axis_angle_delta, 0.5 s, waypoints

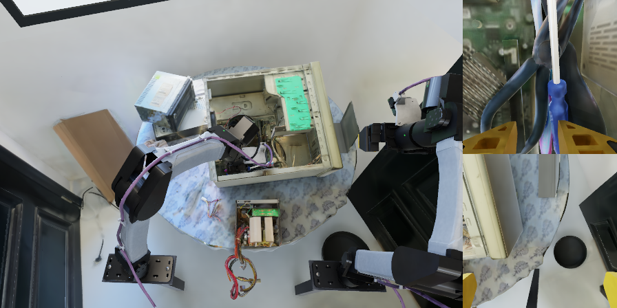R 279 -351 310, 46 3 -89, 2 -100 -2, 93. L 337 11 74, 25 -20 -95, -96 -14 -23, 26. Camera -100 18 861, 52 3 -85, 3 -100 -1

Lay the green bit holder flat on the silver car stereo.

right position: 0.0 0.0 0.0
left position: -4.2 1.8 14.7; rotation: -0.47 -0.12 0.88 19.3; gripper: 2.5
